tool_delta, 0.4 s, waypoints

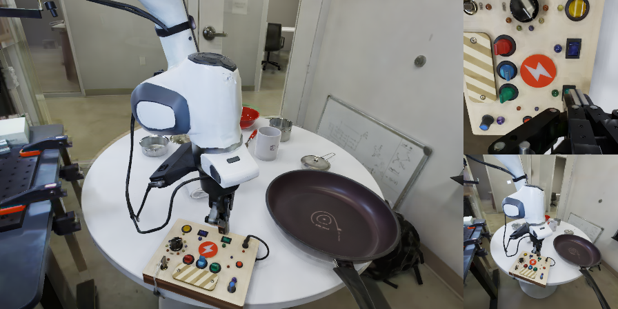R 12 414 391, 11 99 -1, 29 -2 96, 0. Camera 474, 3 51 86, 100 -7 0

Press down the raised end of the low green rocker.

R491499517501497500499
